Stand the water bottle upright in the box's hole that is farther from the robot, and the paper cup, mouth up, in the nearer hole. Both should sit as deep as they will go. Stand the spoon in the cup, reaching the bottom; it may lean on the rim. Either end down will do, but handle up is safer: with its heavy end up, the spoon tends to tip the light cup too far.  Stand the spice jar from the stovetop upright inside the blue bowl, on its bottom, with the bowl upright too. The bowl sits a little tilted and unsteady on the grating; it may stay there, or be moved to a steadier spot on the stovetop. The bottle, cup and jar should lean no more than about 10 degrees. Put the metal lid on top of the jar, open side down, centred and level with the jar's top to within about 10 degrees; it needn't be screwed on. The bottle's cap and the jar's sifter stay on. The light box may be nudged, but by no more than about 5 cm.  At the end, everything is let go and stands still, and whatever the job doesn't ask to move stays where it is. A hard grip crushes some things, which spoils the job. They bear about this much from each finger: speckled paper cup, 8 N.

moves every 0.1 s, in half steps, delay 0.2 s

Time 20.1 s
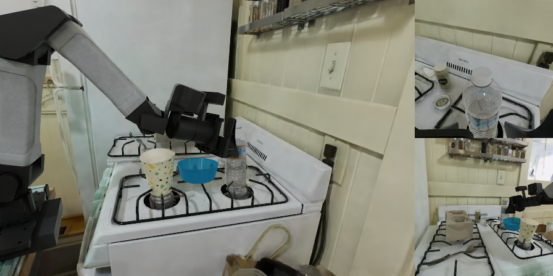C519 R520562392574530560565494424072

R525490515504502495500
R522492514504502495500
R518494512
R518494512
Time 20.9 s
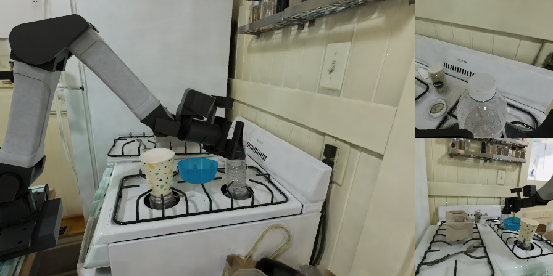C519 R526565396574530560565493424072

R505490504
R502494503
R504494502
R504494502
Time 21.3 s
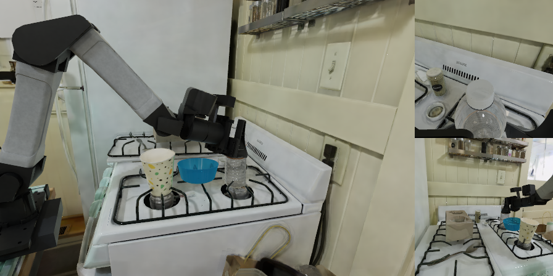C519 R527564396574529560565493424072

R503494501
R503494501
R503494501
hold
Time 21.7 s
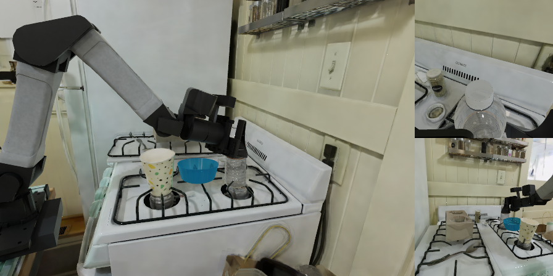C519 R527564396574529560564494424072

hold
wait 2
R500500500500500500495
R500500500500500500495
R500500500500500500490
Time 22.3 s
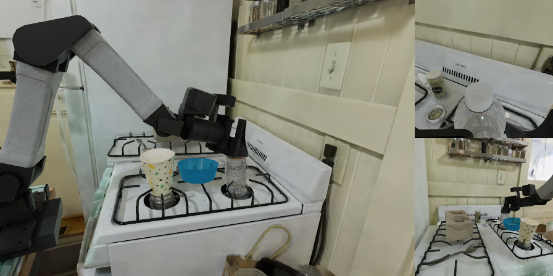C519 R527563396575528560564494424070

R500500500500500500490
R500500500500500500490
R499500498500502500490
R501500497500502500490
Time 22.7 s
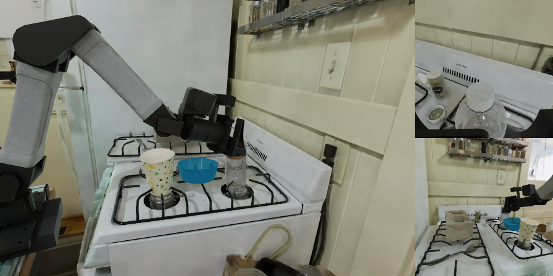C519 R527563397574528561564494424058

R499500498500500500490
R500500500500500500490
R500500500500500500490
R499500498499500498495
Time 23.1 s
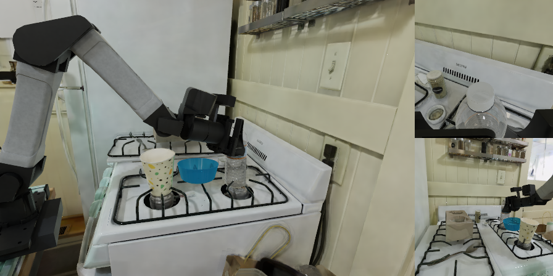C519 R527563397574528561564494424053

R500500500500500500495
R499486498498500501495
R496474498498500504505
R493450497
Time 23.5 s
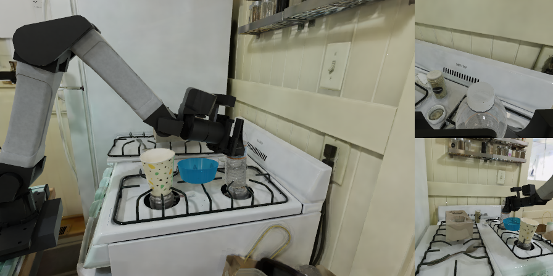C519 R527563397574528561564494424052

R491426497499500506500
R484398501499496503500
R483370507502492499500
R474352523503484493500
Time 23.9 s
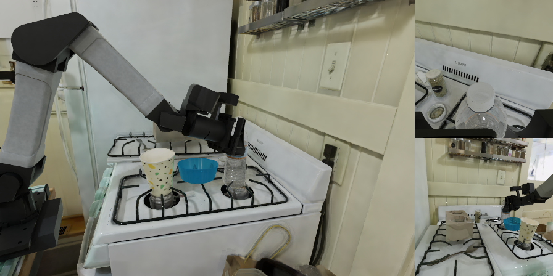C519 R527562396573534559564497423052

R467344537505474489500
R458362558505462489500
R449384574504452492500
R442406581504448495500
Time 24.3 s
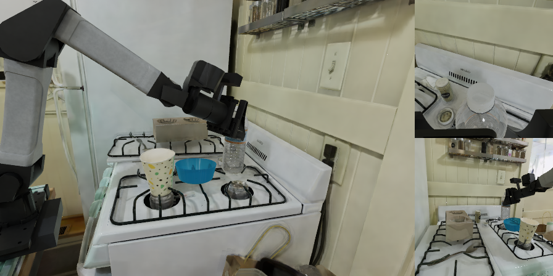C519 R525548399568536564569499427052

R439420584504444499500
R441422580504446499500
R444424578504446499500
R451428573504450499500
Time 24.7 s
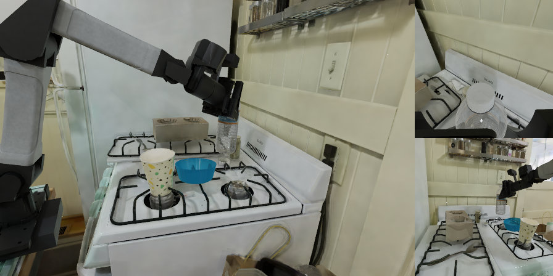C519 R520539409554536577582501442052

R453432569504454499500
R464438554505464494500
R474444543506472491500
R481458525504482492500
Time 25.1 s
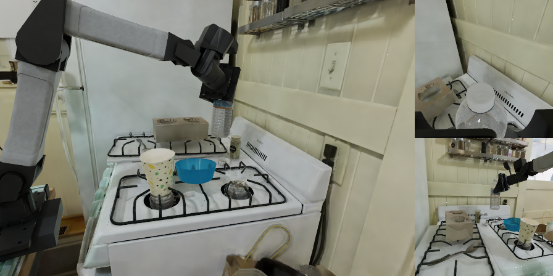C519 R515530421535535587592503462052

R489464515504486492500
R490468510504490492500
R490468507506490491500
R491466508506492491500
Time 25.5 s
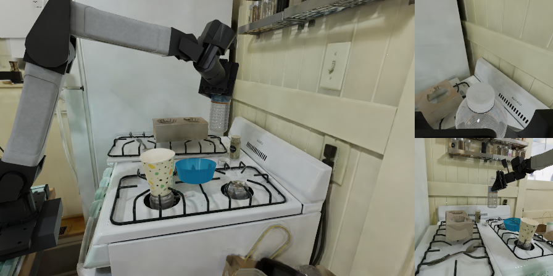C519 R514529423531535588594503466052

R491464508505492489500
R493464507505492489500
R495468506506494491500
R495478503504496495500
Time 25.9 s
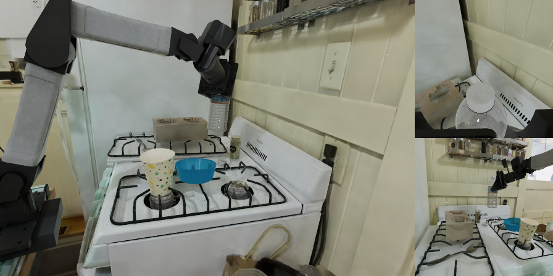C519 R513527424529534589595502468052

R496488501
R498488501
R500490500
R500490500
